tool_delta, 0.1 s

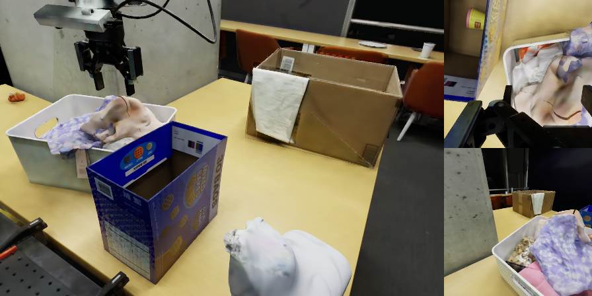R -227 249 622, 2 100 1, -95 2 32, 76. Camera 558, 3 53 85, 100 -5 0

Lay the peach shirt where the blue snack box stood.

R478515499498502490512
